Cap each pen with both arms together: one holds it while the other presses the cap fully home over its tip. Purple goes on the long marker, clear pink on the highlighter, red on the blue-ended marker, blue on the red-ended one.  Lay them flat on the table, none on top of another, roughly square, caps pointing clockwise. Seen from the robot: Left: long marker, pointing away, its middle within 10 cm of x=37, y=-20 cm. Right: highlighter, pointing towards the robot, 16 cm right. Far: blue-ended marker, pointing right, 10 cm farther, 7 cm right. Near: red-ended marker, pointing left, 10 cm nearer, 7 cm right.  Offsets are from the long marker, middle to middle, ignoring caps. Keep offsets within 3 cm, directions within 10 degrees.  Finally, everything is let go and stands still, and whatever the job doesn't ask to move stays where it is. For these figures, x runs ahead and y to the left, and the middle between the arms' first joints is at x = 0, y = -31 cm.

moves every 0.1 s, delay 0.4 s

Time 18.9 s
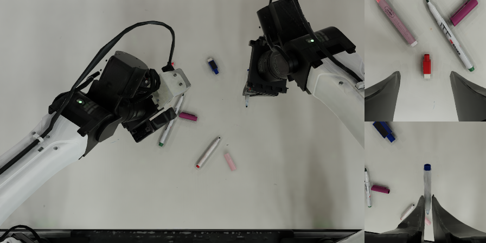C579 R534673300482596522598520492008 L480677290541586529551505414067

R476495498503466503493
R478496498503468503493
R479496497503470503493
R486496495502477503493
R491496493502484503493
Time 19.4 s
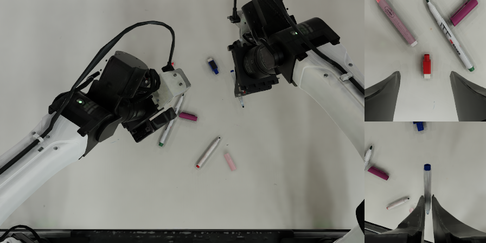C579 R528672300474595515594521528008 L480677290541586529551505414067

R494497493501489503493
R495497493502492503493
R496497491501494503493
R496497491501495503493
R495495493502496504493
